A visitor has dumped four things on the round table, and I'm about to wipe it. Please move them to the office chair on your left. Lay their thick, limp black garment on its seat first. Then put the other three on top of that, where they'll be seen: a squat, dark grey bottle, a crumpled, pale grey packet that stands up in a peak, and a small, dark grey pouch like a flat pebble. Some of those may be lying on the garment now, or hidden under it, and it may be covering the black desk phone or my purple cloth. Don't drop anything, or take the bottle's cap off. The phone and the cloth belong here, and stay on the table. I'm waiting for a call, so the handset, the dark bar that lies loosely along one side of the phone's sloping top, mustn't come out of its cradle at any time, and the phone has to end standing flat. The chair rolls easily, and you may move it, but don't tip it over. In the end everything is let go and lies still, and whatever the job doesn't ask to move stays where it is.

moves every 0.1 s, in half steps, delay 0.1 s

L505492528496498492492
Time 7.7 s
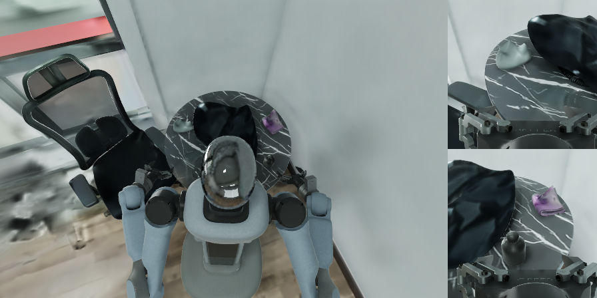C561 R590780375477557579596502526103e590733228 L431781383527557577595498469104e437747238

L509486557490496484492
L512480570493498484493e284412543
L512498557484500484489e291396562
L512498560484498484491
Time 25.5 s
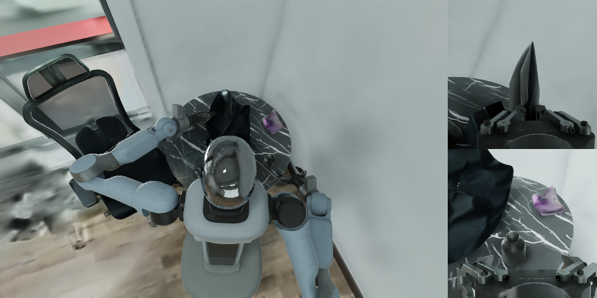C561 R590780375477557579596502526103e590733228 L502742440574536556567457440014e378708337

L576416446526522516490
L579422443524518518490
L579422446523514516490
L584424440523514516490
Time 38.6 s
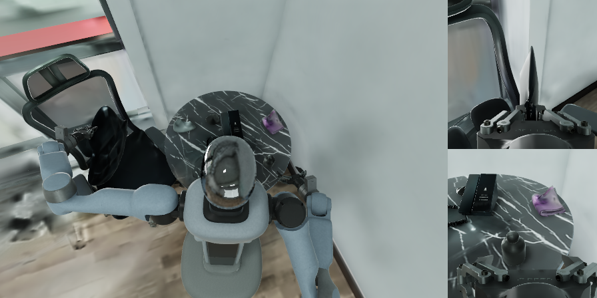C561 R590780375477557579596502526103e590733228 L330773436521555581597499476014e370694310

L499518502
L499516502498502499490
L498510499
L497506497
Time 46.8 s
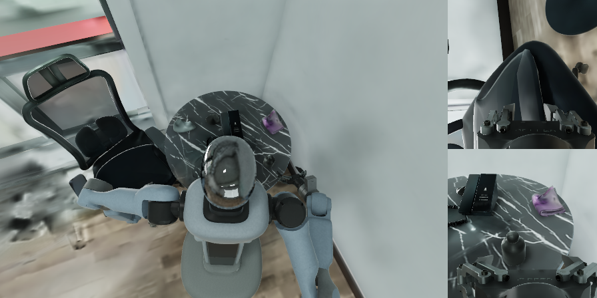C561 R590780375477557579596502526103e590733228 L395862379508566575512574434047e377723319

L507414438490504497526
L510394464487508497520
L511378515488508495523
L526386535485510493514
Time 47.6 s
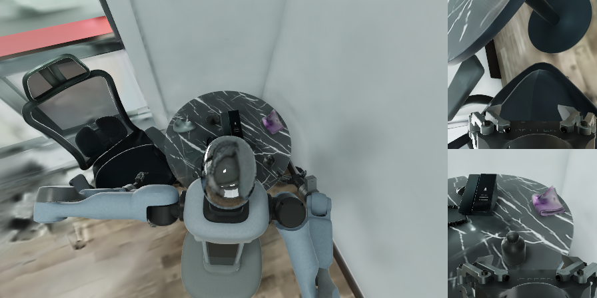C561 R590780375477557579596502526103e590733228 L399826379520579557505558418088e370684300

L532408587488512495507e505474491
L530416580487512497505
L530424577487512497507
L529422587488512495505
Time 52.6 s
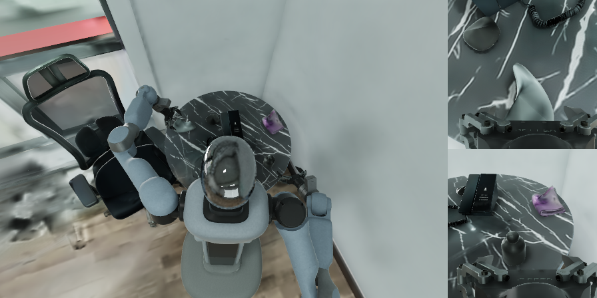C561 R590780375477557579596502526103e590733228 L442803461541591503475515404103e403712369

L508522499
L508520499
L508518499
L508522496
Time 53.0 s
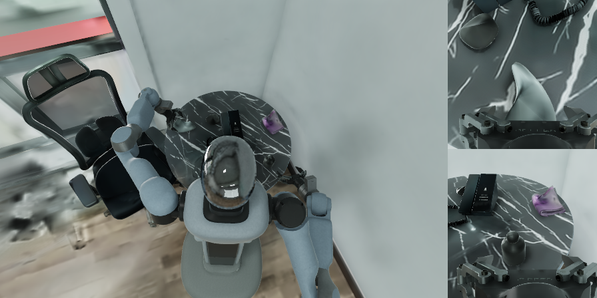C561 R590780375477557579596502526103e590733228 L444807461541591503475514404103e405714370

L507518498
L508516499
L508516499
L507516498e508496506
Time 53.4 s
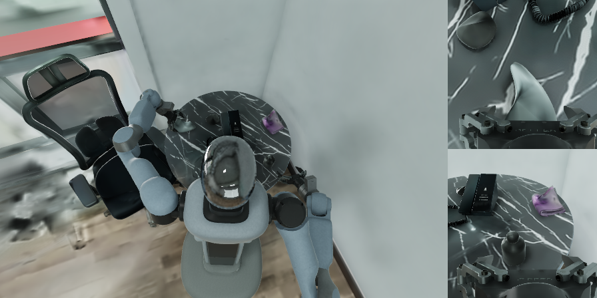C561 R590780375477557579596502526103e590733228 L445810461541591503475514404103e406715370

L504514498e505494507
L502506501499500502460
L503500503500500500460
L504502501500500500460
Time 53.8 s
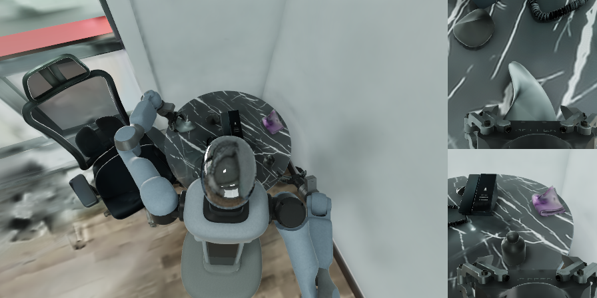C561 R590780375477557579596502526103e590733228 L446812461541591502475514404086e407715371

L501504498500500500460
L501504498500500500460
L501504498500500500460
L501504498500500500460
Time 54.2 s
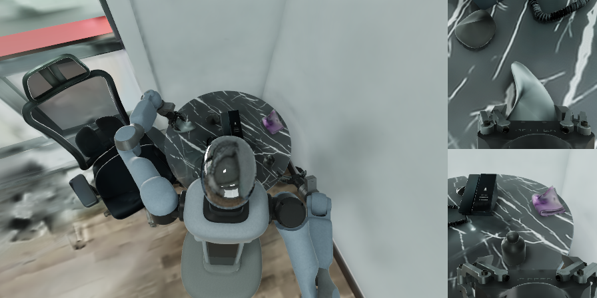C561 R590780375477557579596502526103e590733228 L446811461541591503475514404071e407714371

L500504497500500500460
L500504497
L500504497
L500504497
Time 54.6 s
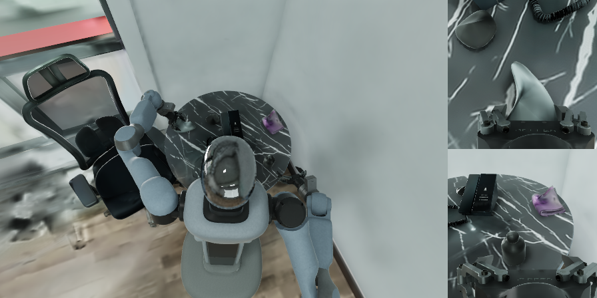C561 R590780375477557579596502526103e590733228 L446812461541591503475515404071e407714371

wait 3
L498474496
L500448494
L502406491
L508374491504500498460
L512362486504502498460
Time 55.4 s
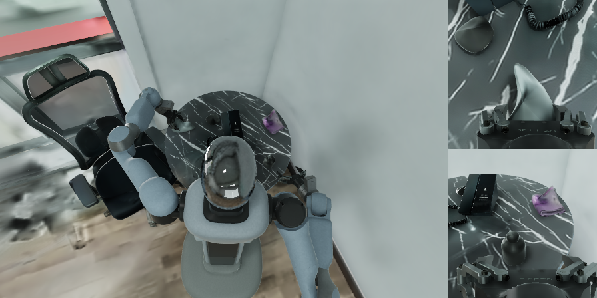C561 R590780375477557579596502526103e590733228 L445802458540592501475512404068e402710368

L515366482504502498460
L515414494504502498460
L509462505
L505490504
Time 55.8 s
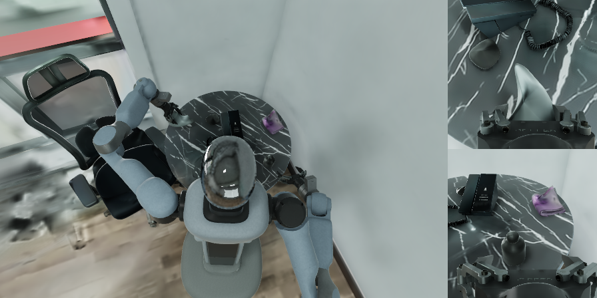C561 R590780375477557579596502526103e590733228 L446783455540592502475513404067e395702363

L505488504
L503488505
L502490507
L500492506
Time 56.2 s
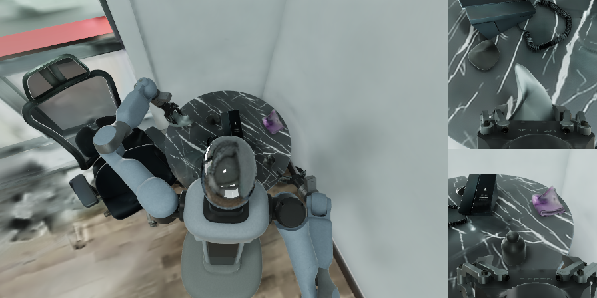C561 R590780375477557579596502526103e590733228 L446783454540592502475513404067e395702363

L502494504
hold
hold
hold
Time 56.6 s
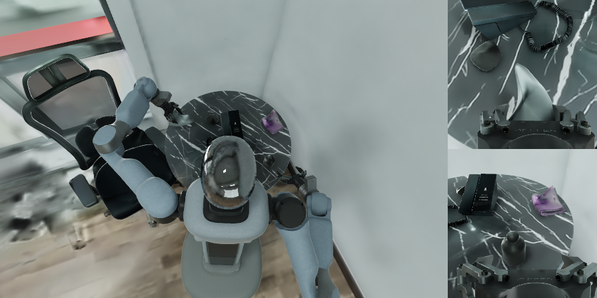C561 R590780375477557579596502526103e590733228 L446782455540592502475514404067e394702362

hold
L474508491500484500490
L449516483500468500490
L429524472500460500490
L437524473498462499490
L442522472498464499490
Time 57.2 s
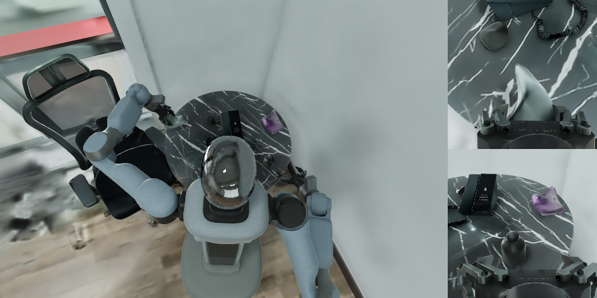C561 R590780375477557579596502526103e590733228 L435785453539591512498514401066e387702354

L440522476500462500490
L437524473500462500490
L439526473500464500490
L439532473499464502490
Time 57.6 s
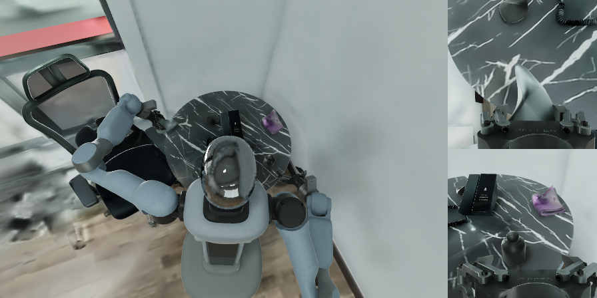C561 R590780375477557579596502526103e590733228 L422789449535591523525514404066e380702342

L439538473499464502490
L464526480500478500490
L464530480497478500490
L454536483500470500490
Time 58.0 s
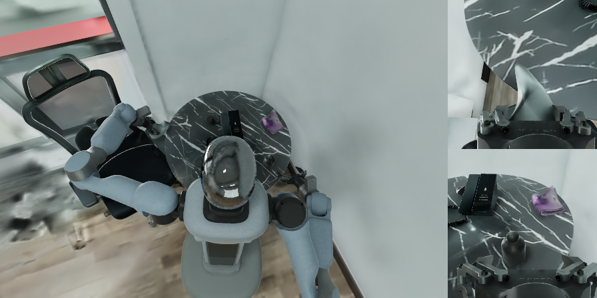C561 R590780375477557579596502526103e590733228 L412794445529591529546514412066e376703334

L454536480499476502490
L457538477499478502490
L459544484500474500490
L452546476497476500490
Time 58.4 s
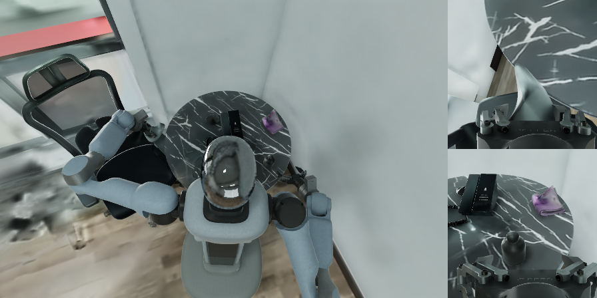C561 R590780375477557579596502526103e590733228 L403801443523591535561514422066e375703330

L455546478497476500490
L449550483499472502490
L450552479499474502490
L453552479499476502490
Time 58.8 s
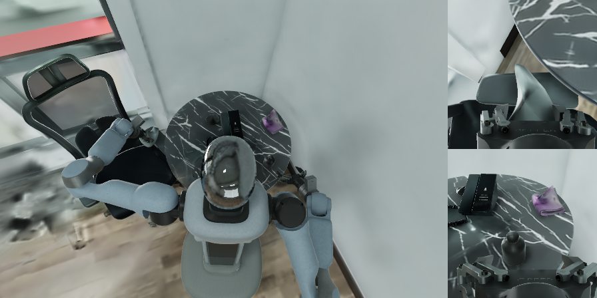C561 R590780375477557579596502526103e590733228 L395810440517591538574513434066e374705327

L449556480499474502490
L450560479499474502490
L454562480499474502490
L457562482499476502490
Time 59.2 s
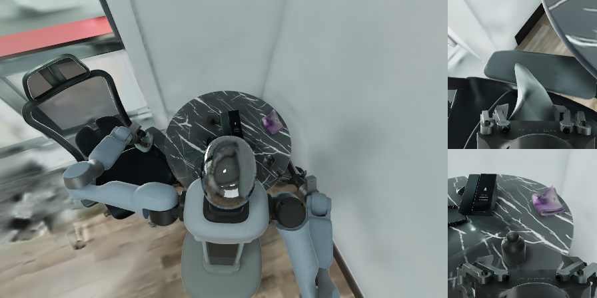C561 R590780375477557579596502526103e590733228 L385821437509591540585514450066e374707326

L456562481499476502490
L454562480499476502490
L454562480499476502490
L454562480499476502490
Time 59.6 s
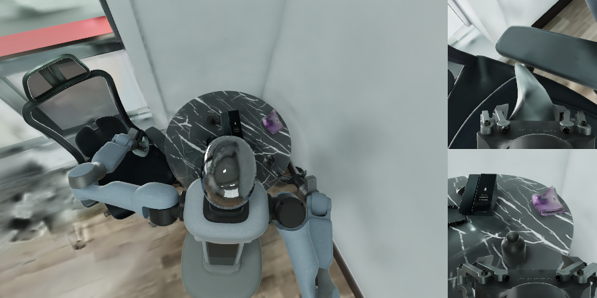C561 R590780375477557579596502526103e590733228 L376834433501591541593514467066e376712327

L453562481499474502490
L453564481499472502490
L459558484499474502490
L464562483499482502490
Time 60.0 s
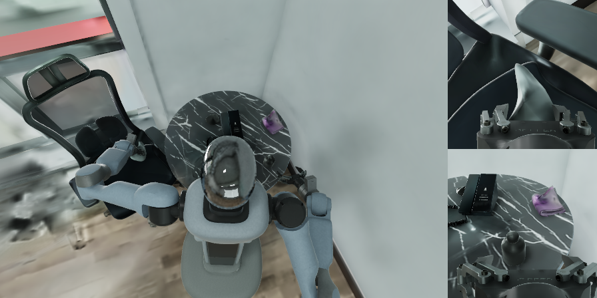C561 R590780375477557579596502526103e590733228 L368846430494591540598513485066e379719330

L466566487499488502490
L469564484499490502490
L479556488499494502490
L486548488
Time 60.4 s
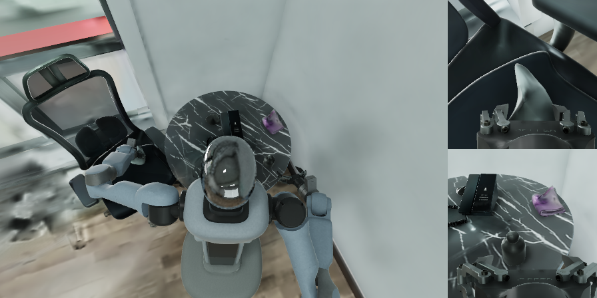C561 R590780375477557579596502526103e590733228 L364857430491591540599513491066e382725333

L492540494
L491532492
L489526491
L492518491
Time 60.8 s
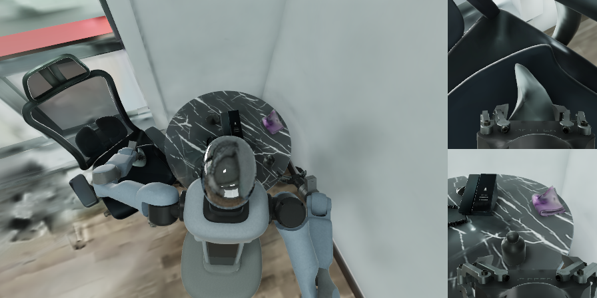C561 R590780375477557579596502526103e590733228 L363863429491591540599513492066e385730335

L494516492
L495516493
L498518493
L496516492
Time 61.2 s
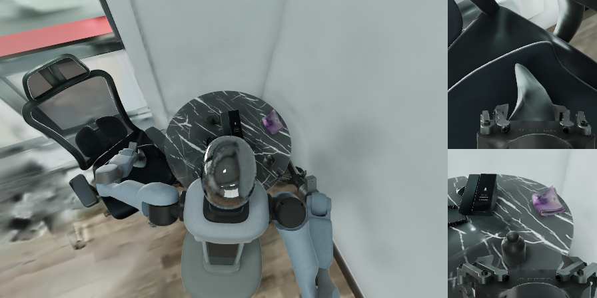C561 R590780375477557579596502526103e590733228 L363867429491591540599513492066e387732337

L495516493
L496516492
L498512490
L498508490
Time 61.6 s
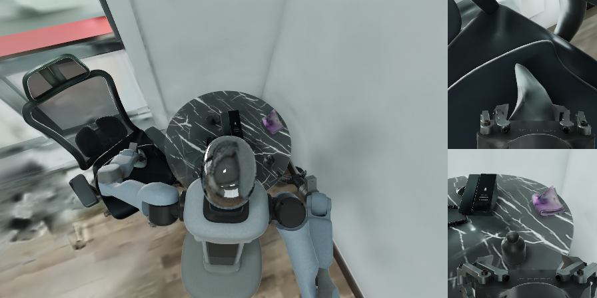C561 R590780375477557579596502526103e590733228 L363868430491591541599514492066e388734337

L498508490
L498508490
L498506490
L498506490
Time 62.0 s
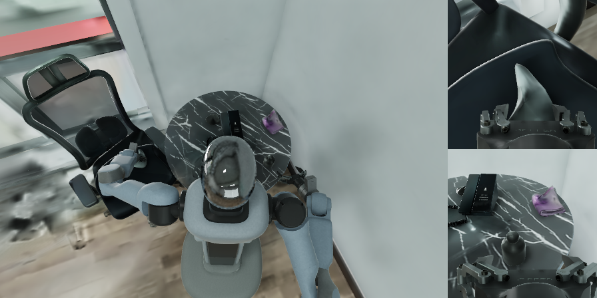C561 R590780375477557579596502526103e590733228 L363868429491591540599514492066e389734337

L498504493
L498502496
L498502496
hold
L500508497
L498514499
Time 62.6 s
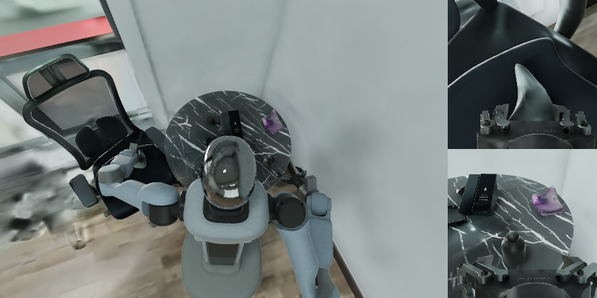C561 R590780375477557579596502526103e590733228 L363869429491591540599514492066e389734337

L500512497500500500539
L500508497500500500539
L503504497499500502533
L504496511501500498515
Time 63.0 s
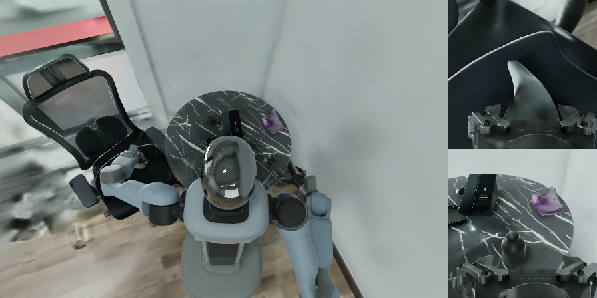C561 R590780375477557579596502526103e590733228 L362871427490592539599514492095e390735338

L506492515
L503492515
L502494510
L502496507
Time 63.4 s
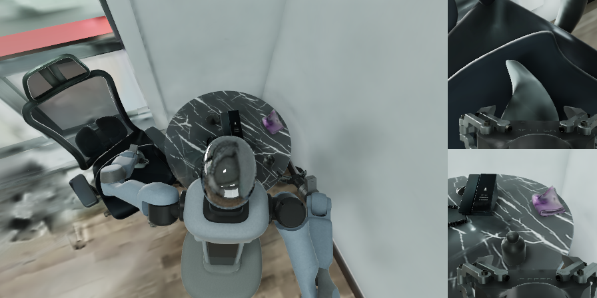C561 R590780375477557579596502526103e590733228 L362871427491592539599514492103e389735337

L503452497
L506408487
L510382488
L532388490
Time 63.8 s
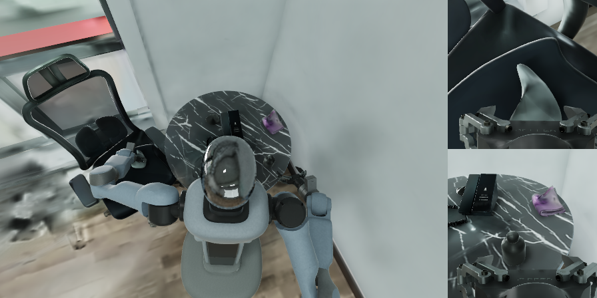C561 R590780375477557579596502526103e590733228 L360859425489591539599515493103e383727332

L560400503502512494500
L565404513502518494500
L579416524504520493500
L581426531505520491500
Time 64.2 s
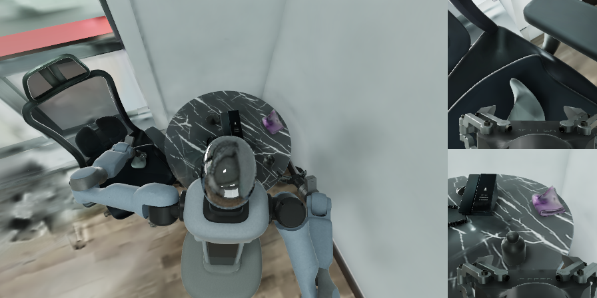C561 R590780375477557579596502526103e590733228 L369839426494591541598512486103e375713324

L582432532504522493500
L575432532505522494500
L575430535506520492500
L574432530504520493500
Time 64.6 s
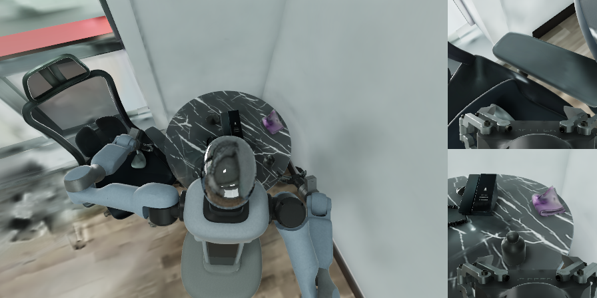C561 R590780375477557579596502526103e590733228 L387824434507590544595508470103e374709323

L577432533504520493500
L575432535504520493500
L577438533504522493500
L583440535505522494500
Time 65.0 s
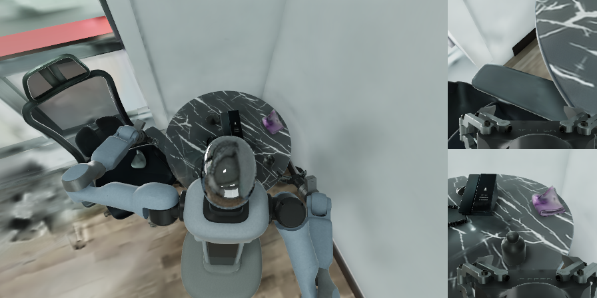C561 R590780375477557579596502526103e590733228 L400812440516588544591505458103e374707325

L578452531504520493500
L569460529504520493500
L555468525504516495500
L555472525504514495500
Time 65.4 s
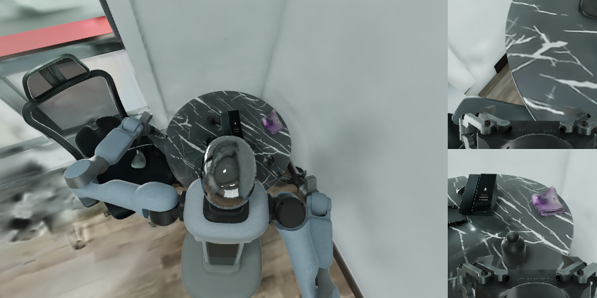C561 R590780375477557579596502526103e590733228 L415803446526586543584502445103e375707329

L562474526502516494500
L559476526502516494500
L556482526502516494500
L561486527502518494500
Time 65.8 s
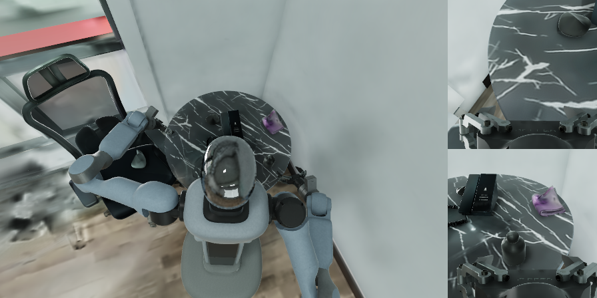C561 R590780375477557579596502526103e590733228 L428797451535584542577500436103e378709335

L559488526502518494500
L558490528504516495500e519496542
L559496529504516495500e522496545
L559496526502518494500
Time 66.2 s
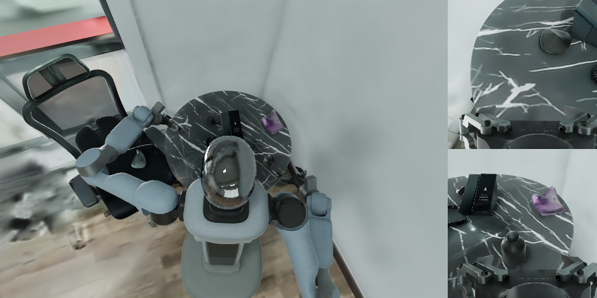C561 R590780375477557579596502526103e590733228 L443795457544581538567499426103e382710344

L556500526502518494500
L557504529502516494500
L559504526501516496500
L558504528503516497500
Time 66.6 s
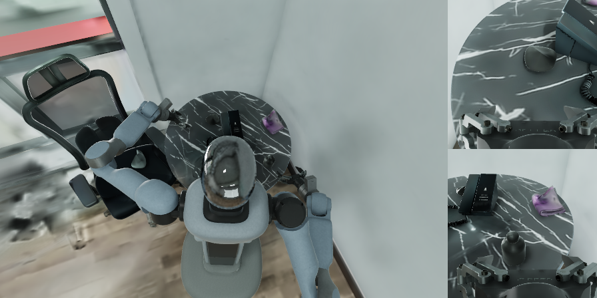C561 R590780375477557579596502526103e590733228 L455794462552578534558498418103e387711352

L557502529504516495500
L552504525502516494500
L527504517500508497500
L518504515501506498500
